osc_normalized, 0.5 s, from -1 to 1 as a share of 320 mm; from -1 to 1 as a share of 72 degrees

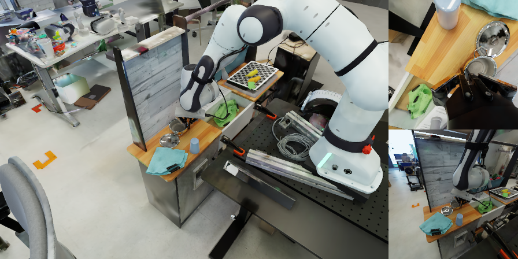R 620 66 23, 6 5 -100, 77 64 7, 8. Camera -13 716 898, 48 -53 -70, -74 -67 0

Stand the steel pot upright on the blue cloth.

[-0.147, 0.262, 0.113, 0.004, -0.001, -0.094, 1.00]
